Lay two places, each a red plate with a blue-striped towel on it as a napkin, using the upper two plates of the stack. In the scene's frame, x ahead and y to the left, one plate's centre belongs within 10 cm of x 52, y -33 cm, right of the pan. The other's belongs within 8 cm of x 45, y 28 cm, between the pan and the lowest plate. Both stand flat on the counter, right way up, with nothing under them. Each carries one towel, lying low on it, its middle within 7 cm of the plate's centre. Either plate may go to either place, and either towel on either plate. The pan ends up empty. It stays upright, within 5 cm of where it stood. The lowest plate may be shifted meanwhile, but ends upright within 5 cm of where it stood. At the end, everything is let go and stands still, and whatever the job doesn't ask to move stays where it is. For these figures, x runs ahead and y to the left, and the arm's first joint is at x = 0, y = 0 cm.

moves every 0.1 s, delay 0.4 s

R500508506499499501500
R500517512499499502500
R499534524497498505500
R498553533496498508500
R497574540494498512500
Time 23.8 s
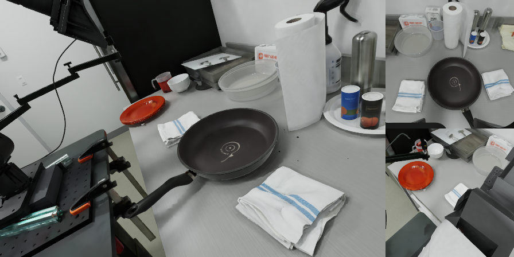C531 R449505374567567531542500409074

R498583542493499514500
R499582543493500513500
R501577545494500510500
R500576546494500509500
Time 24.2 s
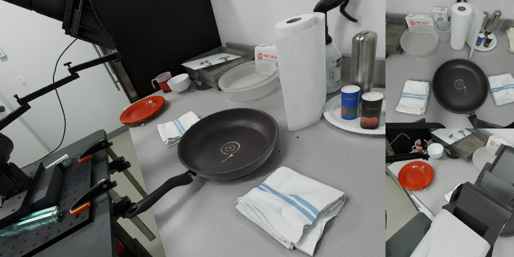C531 R448511382565568534547500412074

R499576545494500509500
R499576545494500509500
R501571547495500509500
R504565550497500507500
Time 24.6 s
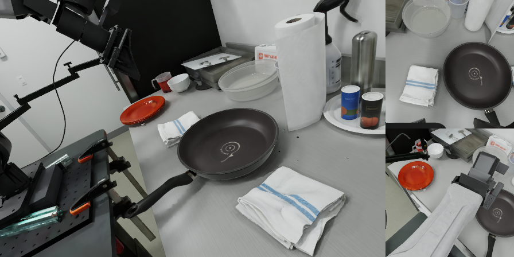C531 R447535398553579531551499414074

R504564551497499507500
R501561545496499507500
R498559539496499507500
R495548527496500507500
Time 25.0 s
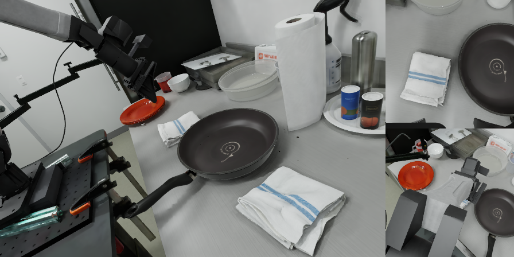C531 R445559412542587526555499416074

R493539518496500506500
R493526506497501505500
R491518498497501505500
R490515494496501505500
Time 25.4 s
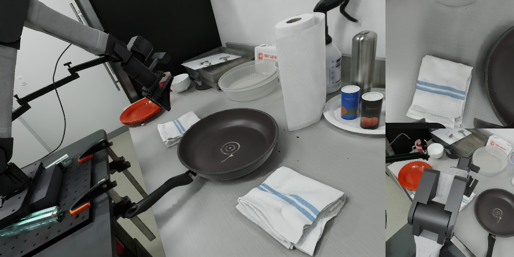C531 R447575427537590525558499418074

R490515494496501504500
R491515493496501504500
R490516493496501504500
R491515493496500504500
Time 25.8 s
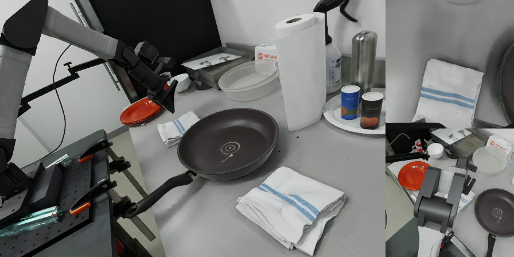C531 R448581432535590525558500419074

R492511494497500503500
R495505497
R498501499
hold
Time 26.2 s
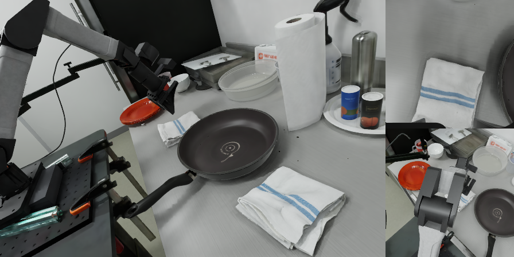C531 R447582432534591524557500418074

hold
hold
R502509502
R504519504
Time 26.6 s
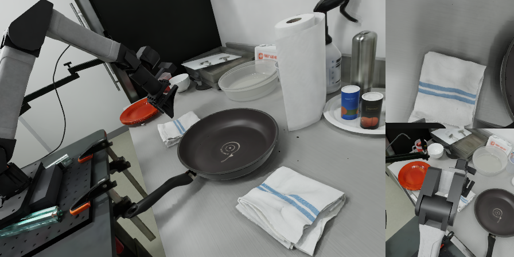C531 R446584431532592522557499418074

R507533507
R510542510500499500500
R511528511
R512518513503499498500
R514510514504499496500
R515510515505499496500
R513516512504499496500
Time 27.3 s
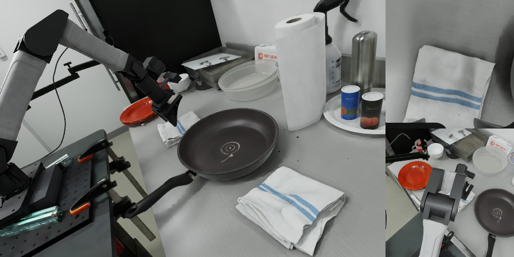C531 R445596430529594519557498418074

R509519507503499497500
R508519505502499498500
R507516505
R507514504
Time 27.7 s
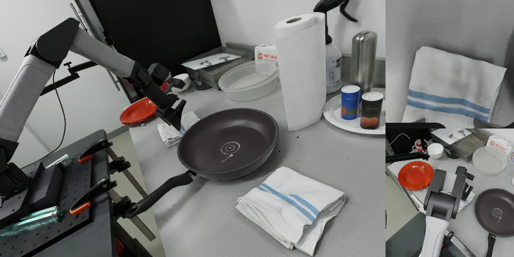C531 R446601432530593520558499418074

R506513502501499498460
R505513501501499498460
R504514500501499499460
R503514497500499499460
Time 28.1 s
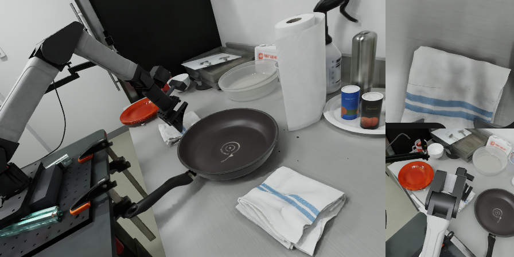C531 R447604433531593521558500418074

R501515496499499500462
R500513496498499500462
R500512496498499500462
R496505500
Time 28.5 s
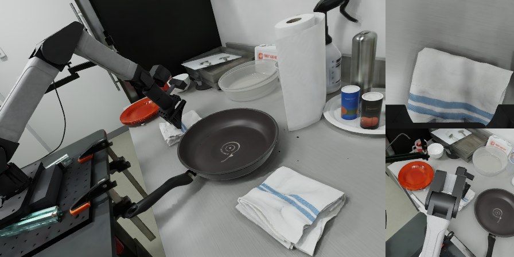C531 R448603435532592523558501418039

R493497503
R490486506
R486475510
R486460510
R487447509
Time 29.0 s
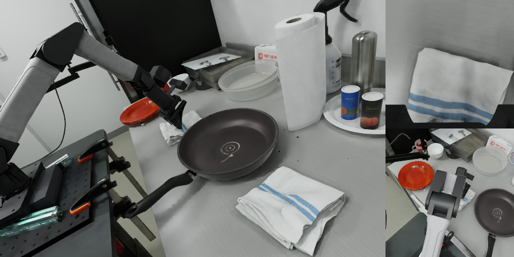C531 R448604435532592524558501418039

R493433507
R503420508503501499490
R508430510505502497490
R510439511505501496490
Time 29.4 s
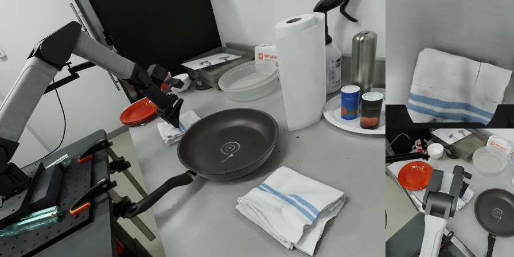C531 R444602436531593520559498419039

R508449509504501497490
R505461504503501498490
R505466504503501498490
R506467506504501497490
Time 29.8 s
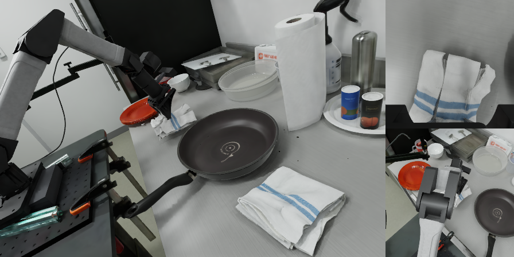C531 R442590437529594519560498420039

R507468508505501497490
R509467509505501496490
R509467509506501496490
R509469510506501496490
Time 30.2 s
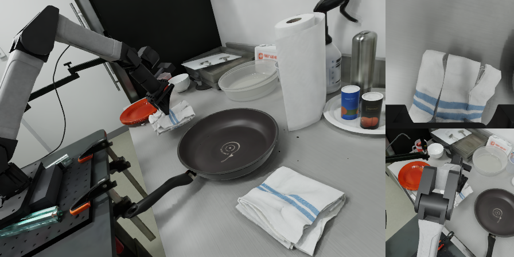C531 R442585437529594518559498420039

R508476509505501496490
R505488505503501498490
hold
R499507496
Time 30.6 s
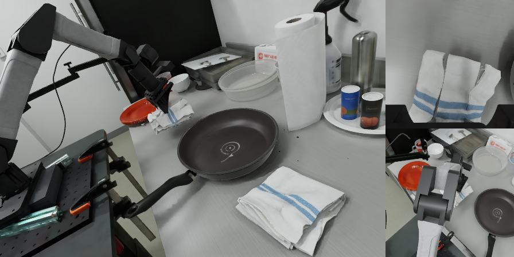C531 R442583436529594518559498420039

R499508496
R499508496
R499508496
R499507496
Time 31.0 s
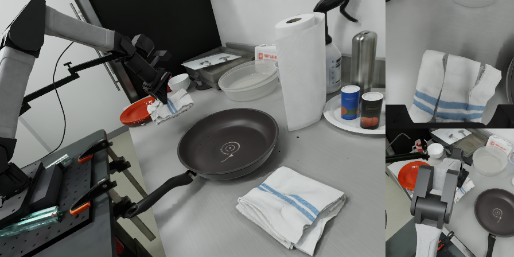C531 R444575440532592524559500419039

R499507497
R499507497
R499507497
R499507497
R504499491
R509491486
R520480474
R528470464499500501490
R539469453499502500490
R547468448501503498490
R552472445502504497490
R553478443501504498490
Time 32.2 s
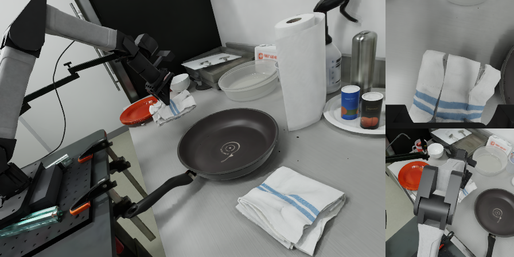C531 R448576435531592521556500417039

R553483443501504498490
R554483445501503498490
R556486450502503497490
R554494452501502497490
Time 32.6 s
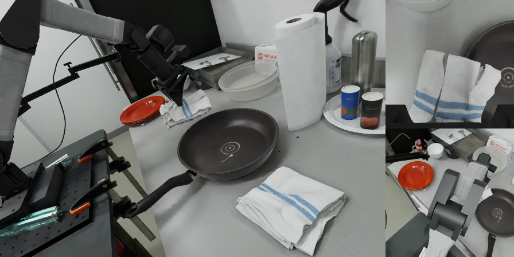C531 R464572416532593517547500412039

R540516462500501499490
R527535471499499502490
R512551488500497502490
R507556501501495500490
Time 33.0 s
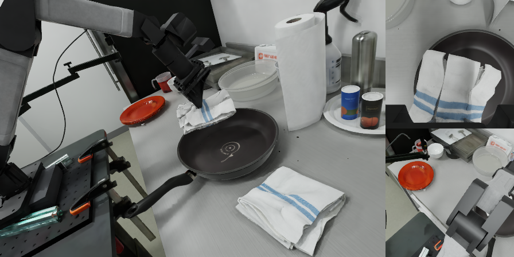C531 R481569398536592514538499408039

R505546509502495498490
R506537510502495496490
R507528510502496496490
R507523510501496496490
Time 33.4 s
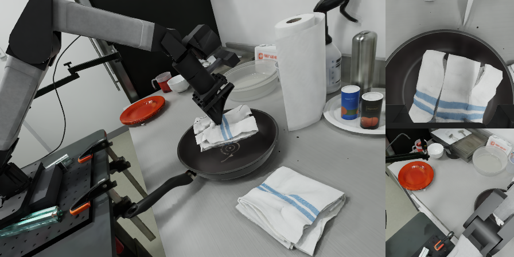C531 R492581383534593511532499405039

R506520509501496496490
R505519508501496497490
R504512508501496497529
R503507508501496498529
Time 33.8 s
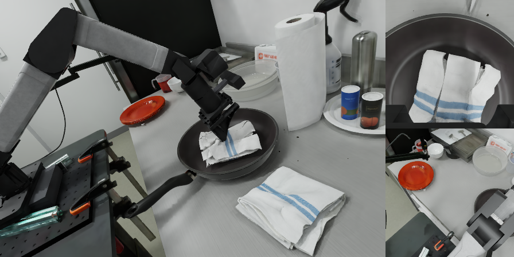C531 R491594383534593512533500405039

R502502508500496498528
R502501507500496498509
R501501507500496499500
R500501507500496499500
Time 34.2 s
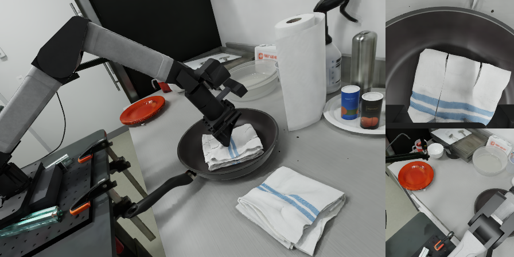C531 R492599384535593512533500405049

R500501506500497499500
R500501506
R499501504
hold
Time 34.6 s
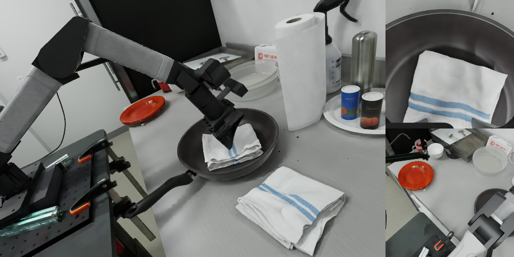C531 R493599384536592513533500406067

hold
hold
hold
hold
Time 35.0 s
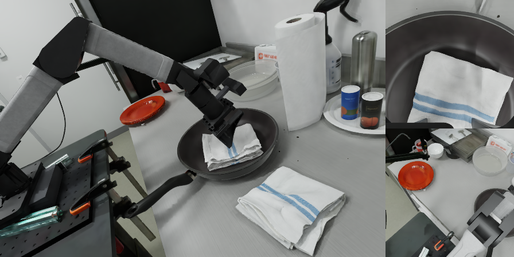C531 R493599386536592514536500407067

hold
R499490498
R498479498
R495457498500500500505
R493436499500500500505
R481426510504502500500
R472424522509503499500
R452446535513505501500
R437471546516507504500
R431490551517508505494
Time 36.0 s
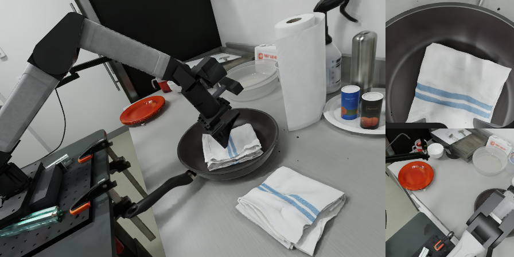C531 R489594385533594513536500407072

R433495552519510504494
R441489553520512502495
R450481556522513499500
R456476560524513497495
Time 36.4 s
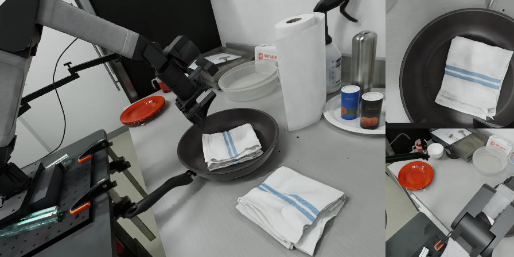C531 R474581393531593520534509406070

R455476561525513497500
R453479561524514499495
R451482561523514501495
R456482562521514503500
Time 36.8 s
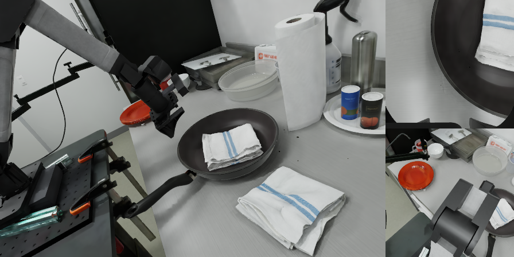C531 R447587405524593529526523406061

R461482562520514504500
R467483563517514506500
R468489561514514508500
R467498559509514511500
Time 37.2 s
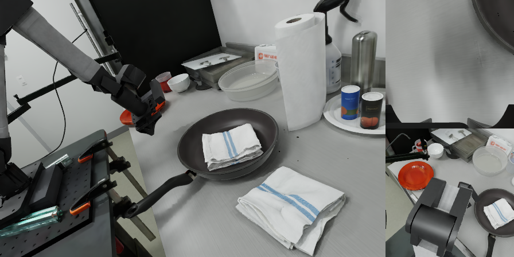C531 R426588420523588542519538409055

R468503559507513513500
R469502558505513513500
R470502555504512514500
R474507544501511513500
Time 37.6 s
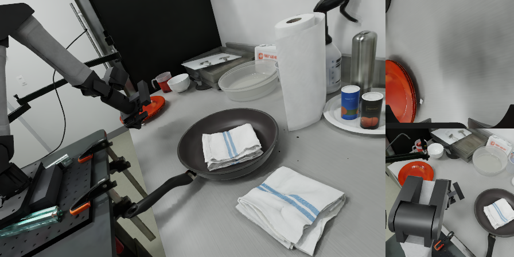C531 R412586436520583552511550414056

R477514535498509512500
R484520521495508510500
R489523512493506508500
R495515504495505505500
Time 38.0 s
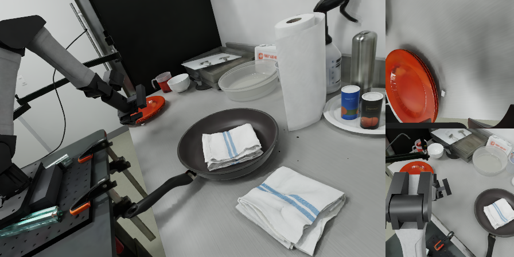C531 R399588454514582555500556417056

R498506502496504503500
R500498501498503502500
R501495504499503501500
R501495504
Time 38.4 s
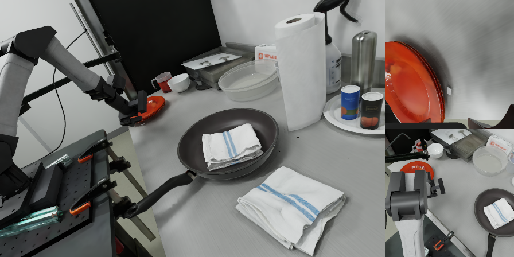C531 R393596464508584553490554416056

R502495504
R501495504
R501496502
R500497501
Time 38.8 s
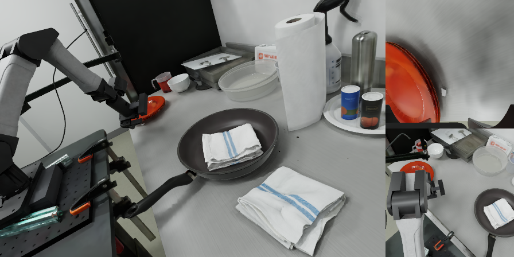C531 R392597463508586551488551415056

R501498501
R501497501
R501497502
R501497502
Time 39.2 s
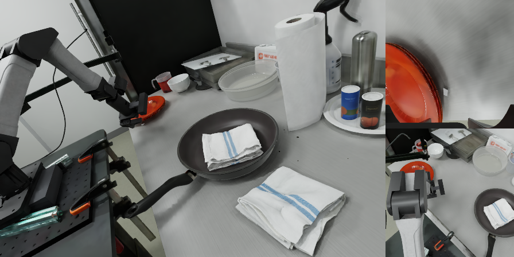C531 R392597464508586550486551415056

R501497502
R501497502
R501497502
R501497502
R500497502
R498500508501499500500
R495503515501498500500
R492507522501497500506
R488517522499497500506
R486528512496497501506
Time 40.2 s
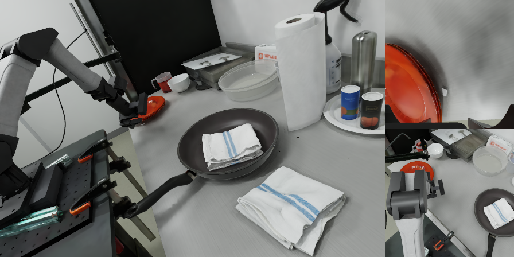C531 R392597464508586550486550415056

R487534504493498502500
R492531498492499502500
R497526497493500502500
R499520495495501502500
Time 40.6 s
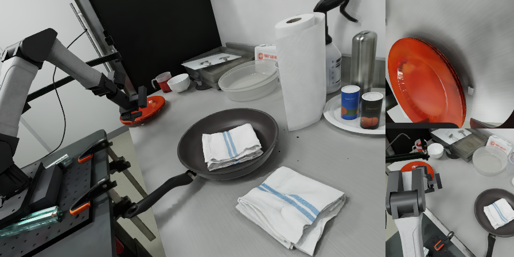C531 R391593475508582556490557418063

R499518492495501502500
R498519490495501502500
R498520489495501501500
R498519490496501501500
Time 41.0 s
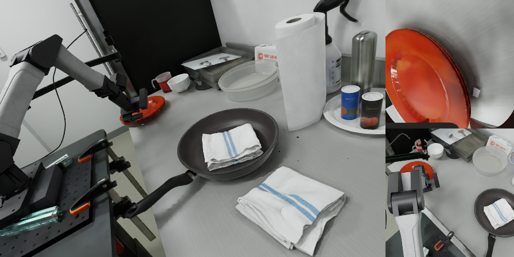C531 R389596479507584554491555417063

R498519490496500501500
R498517491496500501500
R498512493
R499504497
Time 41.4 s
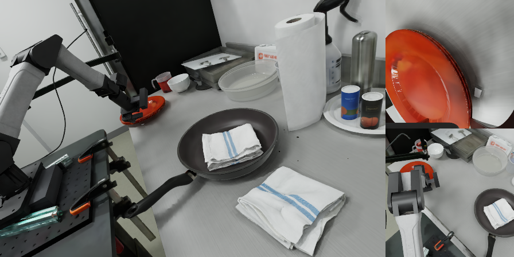C531 R389597479507584554490554417063

hold
R500498501
R500498501
R500498501
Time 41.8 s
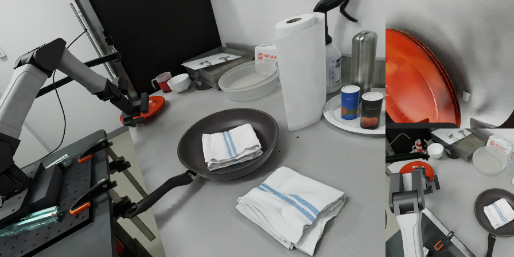C531 R388601476506586551490551415063

R500498501
R500498501
R500498501
R500498501
R500498501
R500498501
R500498501501500500460
R500498501501500500460
R500498501500500500460
R500498501501500500472
R501496504502500500490
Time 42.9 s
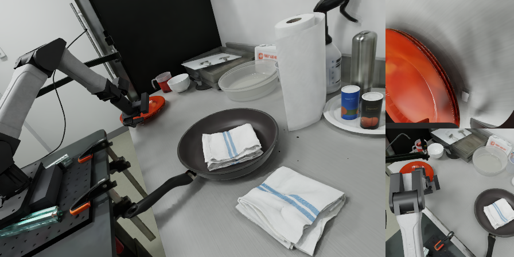C531 R388602476506586550490551414056

R500496504502499500491
R500496504502499500491
R501485502
R500474500
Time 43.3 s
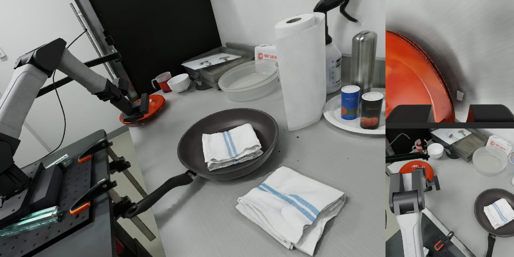C531 R388602476506587549489549414010

R500465498
R500459496501499500492
R499469496500499500493
R499480495499499500494
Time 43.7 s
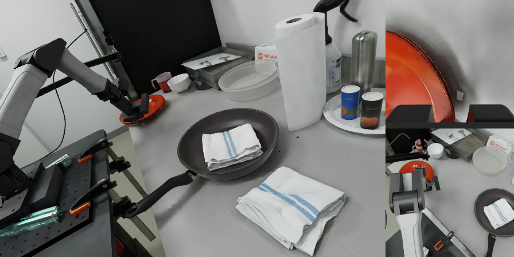C531 R388602476506587549489550414010

R499489495498499500495
R499491495498499500495
R500490496
R500490497
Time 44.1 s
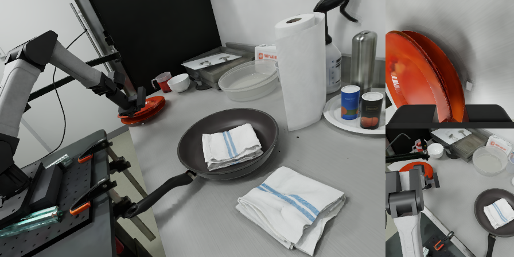C531 R388594476507585552489552415006

R500491497
R500491499
R500494501
R501496502
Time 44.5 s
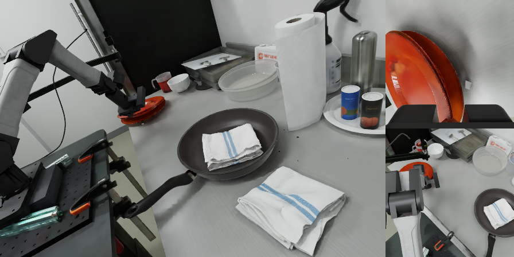C531 R388593475507586551489551415006

R501498502
R500499502
R500499502
R500499502
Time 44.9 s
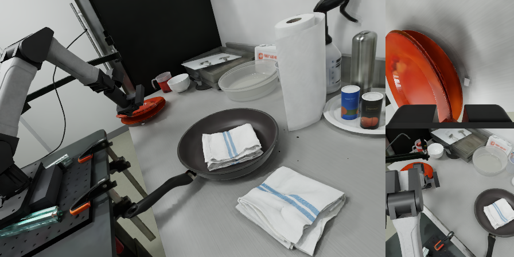C531 R388591474507587549490550414006

R500499502
R500499502
R500499502
R500499502
R500499502
R500499502
R500507502
R500516503
R500523503
R500530503
R500530502
R500527501
R500521500499501501540
R501518500499501501540
R501519500499501501540
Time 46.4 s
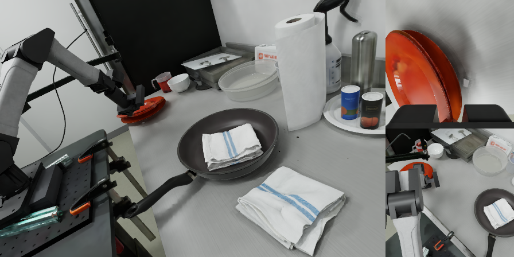C531 R388593475507586551490551415005

R500520498498501501520
R499523493496501501500
R498523488494501501500
R499517488494501501500
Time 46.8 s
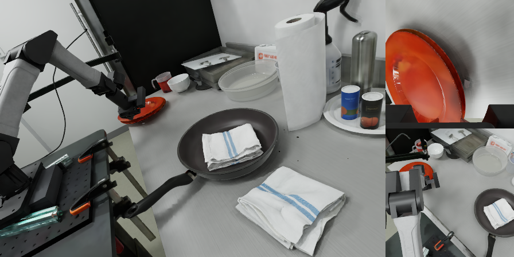C531 R388593476506584553491554416042

R499510495496501500500
R500506501
R500505505
R500506506
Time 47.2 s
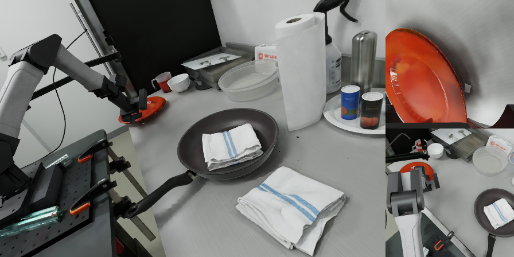C531 R388597477506584554491554416052

R499505503
R498504500
R498502499
R498501499
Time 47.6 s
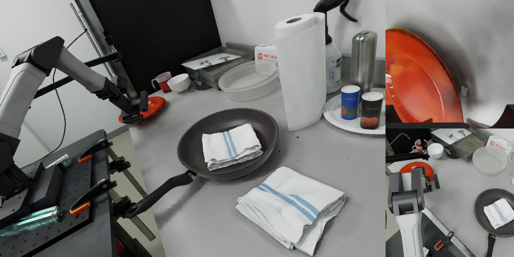C531 R388599477506585552490552415052

R498501499
R498501499
hold
hold
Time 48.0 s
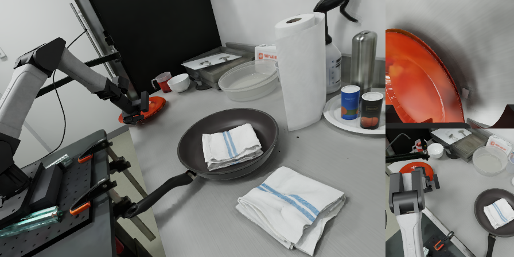C531 R388600478506585552490552415052

hold
hold
hold
R500501498
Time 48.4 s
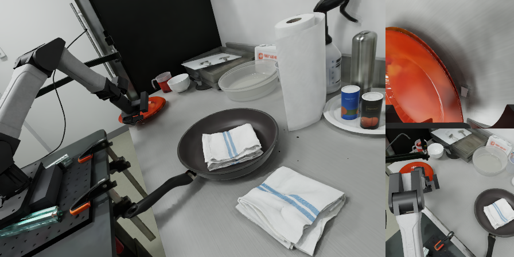C531 R388601478506586551490551415052

R500501495
R499502492
R498502490
R498501491
R500497496
R501493501
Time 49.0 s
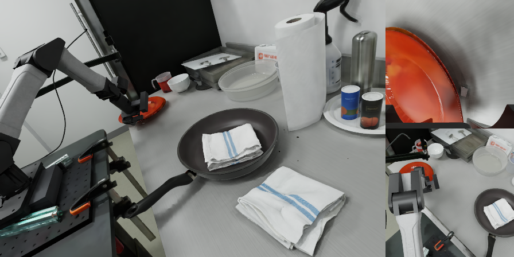C531 R388601477506586551490551415052

R501492502503500500500
R501492502
R501493502
R501492502
